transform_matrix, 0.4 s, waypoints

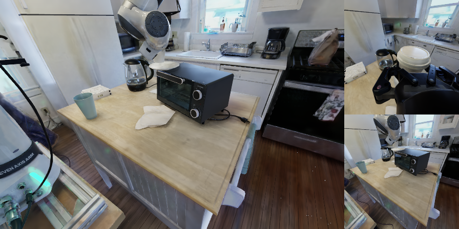R 673 -69 313, 76 57 -30, 60 -80 1, 78. Camera 12 -556 420, 71 45 -54, 51 -86 -5
matrix: 0.240 0.602 0.762 0.673 0.188 -0.799 0.572 -0.069 0.952 0.006 -0.305 0.313; gripper: 0.078

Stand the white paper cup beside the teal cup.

matrix: 0.183 0.794 0.580 0.547 0.233 -0.608 0.759 -0.017 0.955 -0.003 -0.296 0.299
